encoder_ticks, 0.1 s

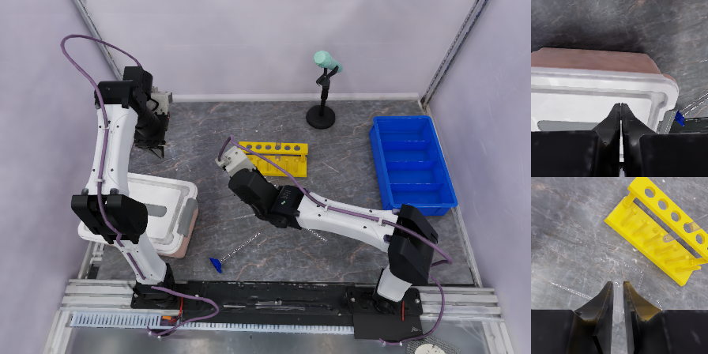R joints 65 97 78 -18 34 4, 274 66 195, 78 37 -51, 55 -79 28, 10. L joints 1 105 119 -91 1 5, 335 311 247, 24 -1 -97, -7 -100 0, 0. Camera -154 -13 967, 50 4 -87, 3 -100 -4
2785,3152,2932,1840,2437,2095,10,2058,3239,3407,1015,2055,2105,0

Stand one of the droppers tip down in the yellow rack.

2762,3180,2904,2092,2543,2044,0,2058,3239,3407,1015,2055,2105,0
